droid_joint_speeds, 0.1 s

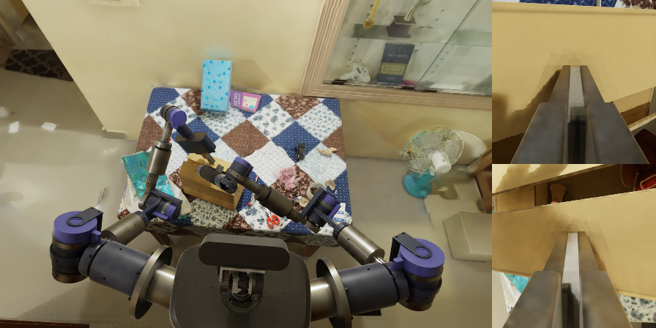R joints 148 -106 -132 -72 14 89 89, 440 172 238, 48 34 -81, -25 -83 -50, 0. L joints 40 96 -90 -78 -33 120 -23, 517 173 234, -13 -48 -87, -24 -83 50, 0. Camera -133 -1 1391, 49 2 -87, 7 -100 2

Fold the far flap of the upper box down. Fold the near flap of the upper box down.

[-0.05, 0.06, -0.02, 0.09, 0.03, -0.16, -0.04, 1.00, 0.12, -0.01, 0.01, 0.00, 0.03, -0.10, 0.07, 1.00]
